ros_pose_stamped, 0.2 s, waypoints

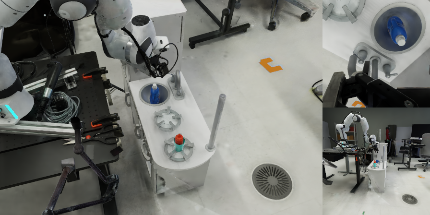R 578 171 198, 19 15 -97, -63 77 0, 87. Camera 358 -840 1202, 15 62 -77, 97 -23 1
pose: {position: {x: 0.5780, y: 0.1712, z: 0.1982}, orientation: {x: -0.334, y: 0.935, z: 0.041, w: 0.115}}
gripper: {position: 0.0870}

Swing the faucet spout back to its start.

pose: {position: {x: 0.5784, y: 0.1721, z: 0.1972}, orientation: {x: -0.336, y: 0.934, z: 0.041, w: 0.115}}
